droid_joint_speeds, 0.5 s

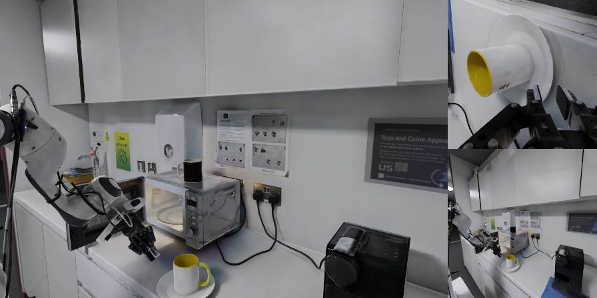R joints -8 -10 18 -148 -54 124 38, 437 -72 85, 14 -70 -70, -10 69 -71, 25. Camera -102 -756 579, 81 57 -14, 58 -82 0

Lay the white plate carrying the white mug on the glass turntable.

[0.03, 0.13, 0.08, -0.01, -0.20, -0.14, 0.17, 0.71]
